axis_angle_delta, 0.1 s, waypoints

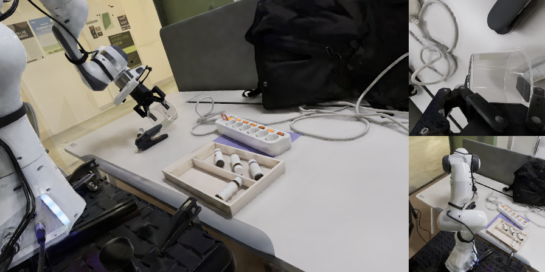R 541 338 72, 28 -37 -88, -51 73 -47, 78. Camera -19 -620 373, 56 73 -38, 68 -67 -29

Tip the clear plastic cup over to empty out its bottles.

position: 0.4 -2.2 -0.3; rotation: 0.76 0.64 0.11 10.1
